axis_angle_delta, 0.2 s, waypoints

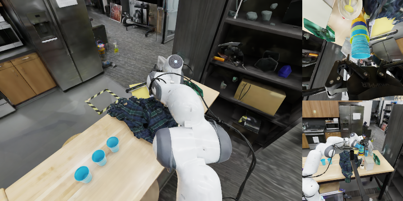R 538 -685 308, 43 -54 -73, 78 62 0, 88. Camera 142 37 904, 40 -56 -73, -80 -59 1

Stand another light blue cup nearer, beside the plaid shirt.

position: 0.5 -0.7 -0.1; rotation: -0.78 -0.62 0.00 1.5; gripper: 8.8
